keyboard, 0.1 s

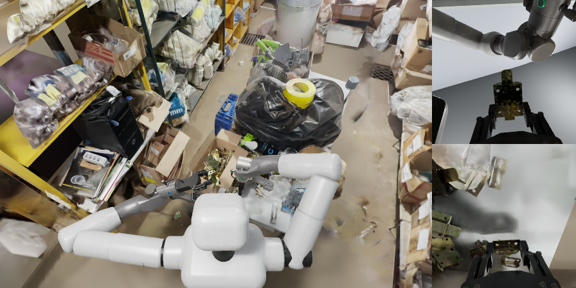R 106 1141 496, -2 100 0, -26 -1 -97, 39. L -40 867 428, 91 -42 8, -1 17 98, 40. Camera 1185, -1 83 56, 100 1 0

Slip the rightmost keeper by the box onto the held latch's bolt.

R> f1 x39 L> x40
